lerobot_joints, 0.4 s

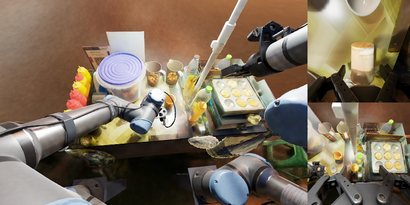R joints -72 -55 -113 -77 81 15, 377 -361 400, 45 -2 -89, 0 -100 2, 88. L joints -119 -104 -121 -52 102 59, 349 12 30, 0 23 -97, -100 0 0, 88. Camera 73 -6 752, 50 -8 -86, -9 -100 3
{"right_j1.pos": -71.8, "right_j2.pos": -54.8, "right_j3.pos": -113.0, "right_j4.pos": -76.6, "right_j5.pos": 81.0, "right_j6.pos": 15.1, "right_grip.pos": 100, "left_j1.pos": -119.3, "left_j2.pos": -103.8, "left_j3.pos": -121.3, "left_j4.pos": -51.7, "left_j5.pos": 101.5, "left_j6.pos": 58.8, "left_grip.pos": 100}

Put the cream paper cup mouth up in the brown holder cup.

{"right_j1.pos": -71.8, "right_j2.pos": -54.8, "right_j3.pos": -113.0, "right_j4.pos": -76.6, "right_j5.pos": 81.0, "right_j6.pos": 15.1, "right_grip.pos": 100, "left_j1.pos": -112.5, "left_j2.pos": -99.3, "left_j3.pos": -127.8, "left_j4.pos": -44.0, "left_j5.pos": 92.0, "left_j6.pos": 66.4, "left_grip.pos": 100}
